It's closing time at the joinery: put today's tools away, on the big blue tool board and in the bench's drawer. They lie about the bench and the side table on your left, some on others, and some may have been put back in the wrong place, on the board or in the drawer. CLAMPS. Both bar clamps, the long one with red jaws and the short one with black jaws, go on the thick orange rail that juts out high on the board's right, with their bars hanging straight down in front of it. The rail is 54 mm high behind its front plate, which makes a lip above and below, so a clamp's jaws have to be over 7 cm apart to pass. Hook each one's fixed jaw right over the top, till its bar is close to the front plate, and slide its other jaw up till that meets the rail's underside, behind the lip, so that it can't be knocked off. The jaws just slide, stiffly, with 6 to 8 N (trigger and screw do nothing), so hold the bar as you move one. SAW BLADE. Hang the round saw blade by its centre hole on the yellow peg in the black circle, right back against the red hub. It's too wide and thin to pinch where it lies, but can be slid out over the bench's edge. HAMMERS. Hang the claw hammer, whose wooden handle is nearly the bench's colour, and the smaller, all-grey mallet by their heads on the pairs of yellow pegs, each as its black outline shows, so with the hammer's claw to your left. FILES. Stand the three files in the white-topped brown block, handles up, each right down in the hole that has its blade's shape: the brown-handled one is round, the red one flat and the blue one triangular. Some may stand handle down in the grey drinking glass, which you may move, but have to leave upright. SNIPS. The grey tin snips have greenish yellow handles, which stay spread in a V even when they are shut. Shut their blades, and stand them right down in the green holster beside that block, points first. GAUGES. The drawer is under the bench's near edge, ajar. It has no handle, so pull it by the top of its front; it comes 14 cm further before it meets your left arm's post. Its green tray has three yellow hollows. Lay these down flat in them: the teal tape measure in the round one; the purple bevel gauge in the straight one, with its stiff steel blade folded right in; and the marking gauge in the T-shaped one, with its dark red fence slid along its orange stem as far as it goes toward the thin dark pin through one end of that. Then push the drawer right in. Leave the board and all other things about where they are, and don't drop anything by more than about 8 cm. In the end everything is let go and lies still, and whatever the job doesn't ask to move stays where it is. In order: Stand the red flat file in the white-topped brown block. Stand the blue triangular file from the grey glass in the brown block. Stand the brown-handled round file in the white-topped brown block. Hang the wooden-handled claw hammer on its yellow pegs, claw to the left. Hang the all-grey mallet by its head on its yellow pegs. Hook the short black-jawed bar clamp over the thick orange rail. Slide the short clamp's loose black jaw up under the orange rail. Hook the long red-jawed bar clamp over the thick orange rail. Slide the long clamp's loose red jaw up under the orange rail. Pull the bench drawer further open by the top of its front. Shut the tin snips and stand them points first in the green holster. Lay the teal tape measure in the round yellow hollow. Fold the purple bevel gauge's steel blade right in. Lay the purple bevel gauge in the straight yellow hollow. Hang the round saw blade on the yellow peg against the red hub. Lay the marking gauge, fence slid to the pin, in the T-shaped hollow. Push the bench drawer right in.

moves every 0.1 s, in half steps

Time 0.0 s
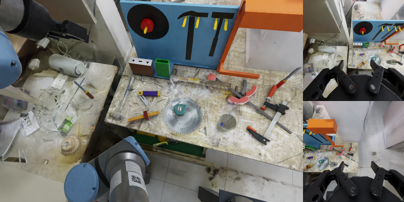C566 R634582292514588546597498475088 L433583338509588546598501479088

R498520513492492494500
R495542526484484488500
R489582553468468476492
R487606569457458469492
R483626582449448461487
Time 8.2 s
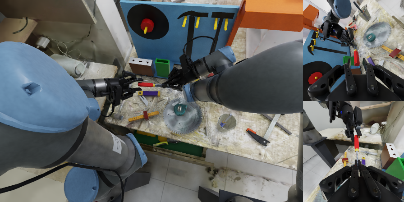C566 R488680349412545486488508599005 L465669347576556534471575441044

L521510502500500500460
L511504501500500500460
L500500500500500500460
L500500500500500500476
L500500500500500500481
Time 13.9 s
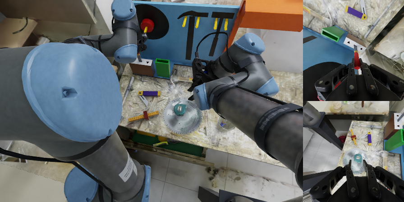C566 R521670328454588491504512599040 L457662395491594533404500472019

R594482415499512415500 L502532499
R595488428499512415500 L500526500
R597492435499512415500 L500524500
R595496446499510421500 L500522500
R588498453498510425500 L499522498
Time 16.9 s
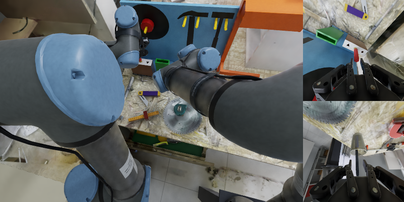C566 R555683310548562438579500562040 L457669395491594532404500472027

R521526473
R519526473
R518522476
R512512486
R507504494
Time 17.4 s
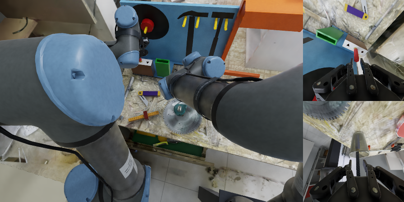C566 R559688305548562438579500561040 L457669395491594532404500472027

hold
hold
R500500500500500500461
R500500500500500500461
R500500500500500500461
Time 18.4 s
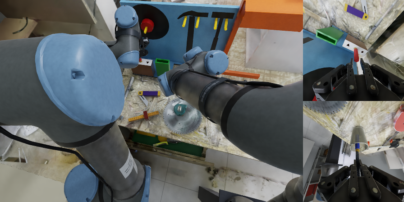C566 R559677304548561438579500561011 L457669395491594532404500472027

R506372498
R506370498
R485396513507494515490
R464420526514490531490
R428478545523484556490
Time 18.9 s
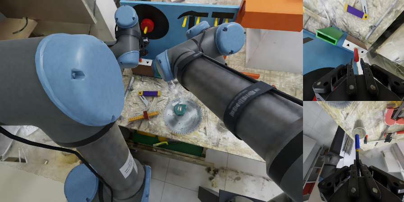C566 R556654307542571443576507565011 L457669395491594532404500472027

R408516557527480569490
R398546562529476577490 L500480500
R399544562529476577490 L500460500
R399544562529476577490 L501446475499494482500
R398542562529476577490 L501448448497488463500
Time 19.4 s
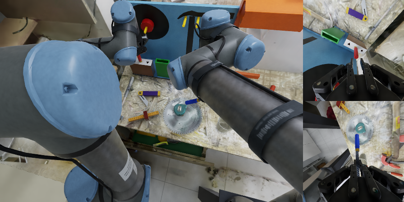C566 R533662321499595467551529581011 L457662393496595531405506470027

R398542562529476577490 L501472412495480441506
R398544562527478577490 L500494398492478431506
R399544562527478577490 L500510389490476426508
R399542560527478577490 L500508389490476426500
R399542560529476577490 L501508391493476427506
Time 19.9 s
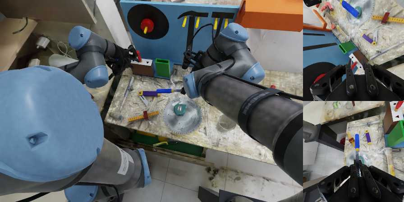C566 R509671336446582484515528595011 L457662369542586528428551453036

R399542560529476577490 L498508390493476427500
R408538555528478571490 L498506402492478433506
R413534551526480565490 L498504411492480440500
R436526538519486549490 L500504437495486456500
R454520526513490536490 L499502454497490470500
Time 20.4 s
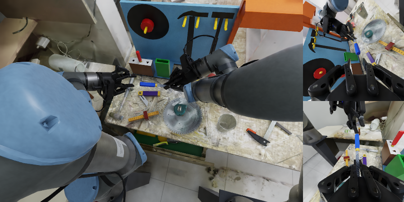C566 R490679347414549486490510599011 L457664349572560533466573441043

R481508512505496517490 L500500479500496485500
R492504507502498506490 L500500492500498494500
hold
hold
hold
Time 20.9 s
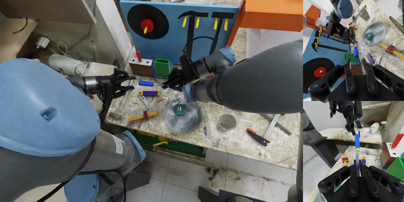C566 R489680348412545486488508599011 L457664347575557534470575440043

hold
L517508501504502501500
L535516504508506500500
L547522503506506498500
L545520503
L540518501
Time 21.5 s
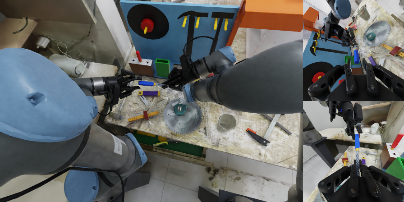C566 R488680348412545486488508599011 L464667348576556534469577444043

L535516500
L521510500500500500460
L508504500500500500460
L502500499500500500460
L501500498500500500478
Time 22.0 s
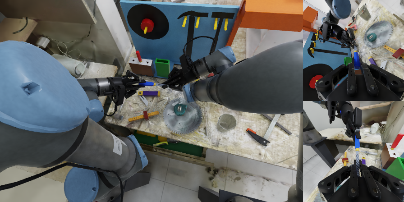C566 R488680348412545486488508599011 L468669348576556534469577444019

L502500499500500500481
L502500499500500500481
L500502500500500500481
L500502500
R500500500500500500529 L502500499
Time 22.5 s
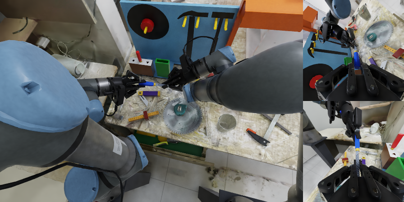C566 R488680349412545486488508599011 L468669348576556534469577444019

R499500498500500500529 L501500498
R499500498500500500529
R500500500500500500519
R502502499500500500507
hold
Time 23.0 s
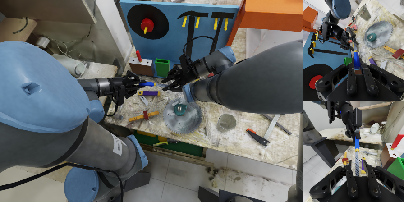C566 R488679348412545486488508599040 L468669348576556534469577444019

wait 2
R517498501 L487494500
R533496505 L475490499
R554490507 L465478508500502506490
R564486510 L465472515500504515490
R555486510 L484454544504512541490
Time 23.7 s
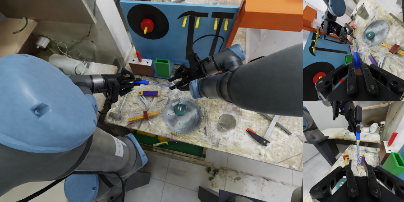C566 R498678349412545486488508599040 L462665350572561533463574444019

R540490509 L503446566508518560490
R518494503 L518434588510522574490
R507496502 L516436589510520574490
L519434590508522577490
L518436588508522577490
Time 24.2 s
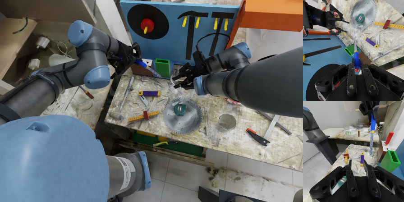C566 R502677350412545486488508599040 L465650369533590529420543459019

L519434590508522577490
L517436591508522575490
L513464590507518558490
L508492588504512543490
L501516566502506520490
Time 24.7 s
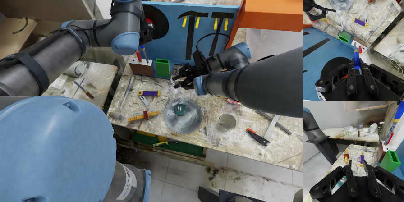C566 R502677350412545486488508599040 L467641389492594533404502472019

L502518548500502508490
L499516519
L501508510
hold
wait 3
L500512500
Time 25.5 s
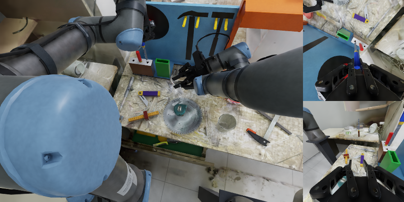C566 R502677350412545486488508599040 L467644393491594533404500473019

L499522498501500498490
L499530496
L499526496
L499522498
L499520498
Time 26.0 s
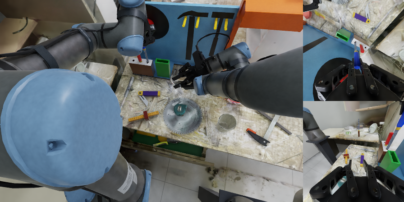C566 R502677350412545486488508599040 L467649393492594533404501473019

L500520500
L500518500
L500512500
L499506498
hold
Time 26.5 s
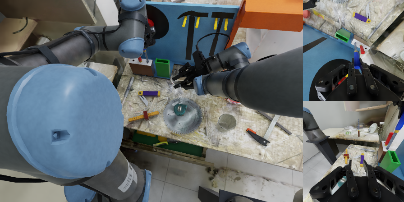C566 R502677350412545486488508599040 L467651393492594533404501473019

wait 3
L500514500
L500526500
L500538500
L500540500
L500542500
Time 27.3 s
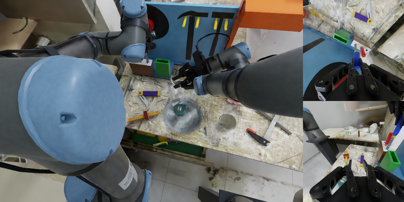C566 R502677350412545486488508599040 L467658393492594533404501473019

L502542499
L501536498
L501530498
L500524500
L500524500
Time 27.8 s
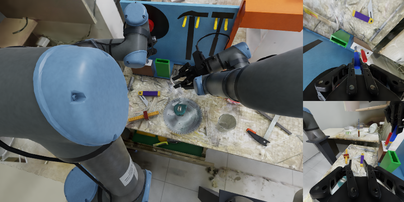C566 R502677350412545486488508599040 L467665393492594533404501473019

L500522500
L502520499
L502512499
L502506499
hold
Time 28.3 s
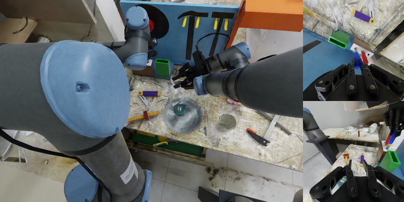C566 R502677350412545486488508599040 L467668393492594533404501473019

hold
hold
L500500500502500499514
L500500500502500499508
L499500498500500500508
hold
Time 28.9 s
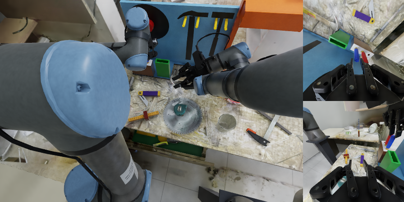C566 R502677350412545486488508599040 L467668393492594533404501473027

hold
hold
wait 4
L500480500
L500460500
L475440480505490503500
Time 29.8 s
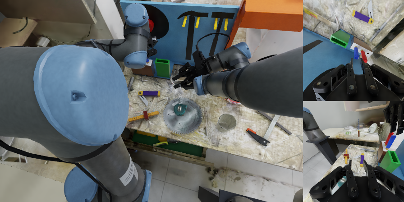C566 R502677350412545486488508599040 L467664392491594534404501472027

L452436460508480506500
L419450432512466511500
L405466420514460512500
L394482411515456516500
L394482411515458516500
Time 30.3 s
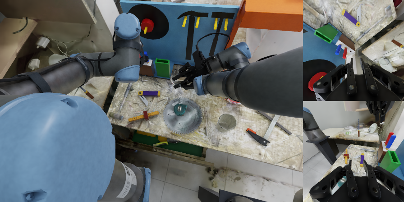C566 R502677350412545486488508599040 L448655376473588538415496447027

L391488414515458516500
L387490415517456514500
L386498419517456514505
L385502422517456516505
L383508424515458516509
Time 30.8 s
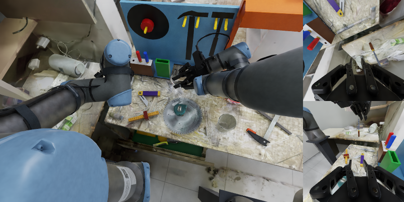C566 R502677350412545486488508599040 L422654357449579535439496421032

L384510426515456516500
L399510436512462513506
L413510447512468511500
L438508462509478508500
L456506471506484505500
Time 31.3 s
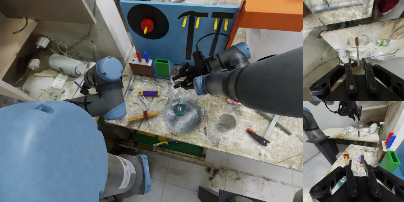C566 R502677350412545486488508599040 L402655344434570527462500408038

L479504487502492501500
L490502495
hold
hold
hold
L488520508502486506500
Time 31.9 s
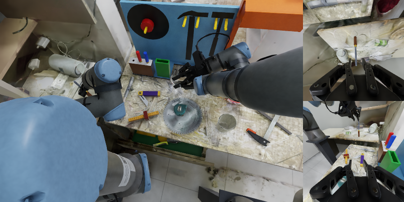C566 R502677350412545486488508599040 L399656343433569526465500406038

L475538516502470512500
L459554525503462516500
L453556523503464516500
L455550516503478510500
L461538510501490504500
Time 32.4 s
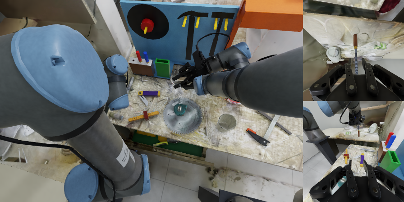C566 R502677350412545486488508599040 L390667347422562510487500401038

L468526505
L470526505
L482516503
L492508502
hold
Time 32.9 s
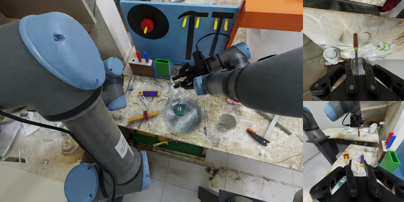C566 R502677350412545486488508599040 L386670348422562510487500401038

hold
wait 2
L502500499500500500462
L500500500500500500462
L500500500500500500464
L499500498501500502482
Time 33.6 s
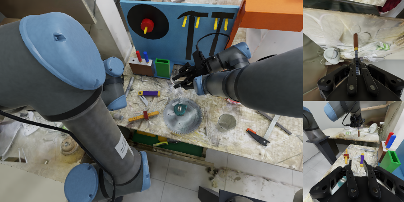C566 R502677350412545486488508599040 L386670348422562510487500401010

L508478498500500500490
L515458495500500500490
L560462499509500474490
L598482500519502451490
L628508501526502427490
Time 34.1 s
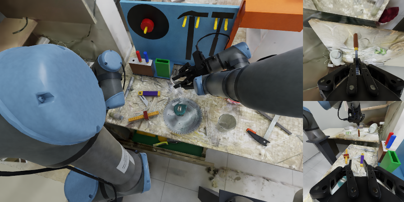C566 R502677350412545486488508599040 L398665348436575515488509401010

L628520501527504423490
L613530501528502420490
L600528499529502422490
L581528499527502423490
L573526499526502421490
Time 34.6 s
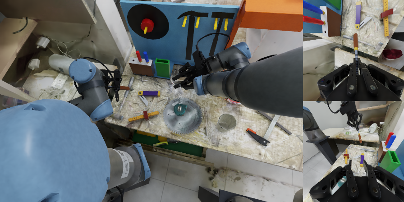C566 R502677350412545486488508599040 L422672348492593535500535406010

R486492502505496494500 L560524499528502420490
R470484503509494489500 L555524496528502420490
R435468505518488478500 L544524495529504422490
R414458507524484470500 L541524496526504421490
R396450508531480464500 L538524495526502421490
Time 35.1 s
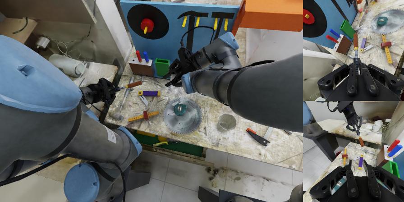C566 R489672351421560485480498598040 L434678347547570553525547415010

R396448508530478462500 L538522495526502421490
R406454507528482467500 L534520494526502427490
R421460507523484472500 L528518496524502434490
R447474505518490482500 L520514498517500453490
R461478503512492486500 L514510498512500465490
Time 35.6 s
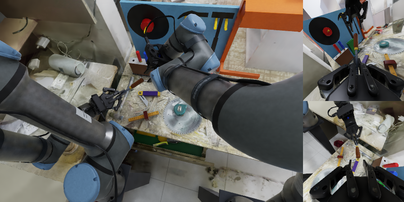C566 R471663352439578489466486593040 L441682346574528561547543423010

R482490501507496494500 L506504500506500484490
R490494501 L502502499504500493490
hold
hold
hold
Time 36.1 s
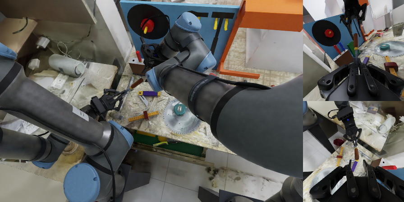C566 R470662352440580490465485592040 L442683345576523561549542424010

hold
R487514498502498501500
R474528495507498502500
R462534491505498503500
R463530488
R465524488
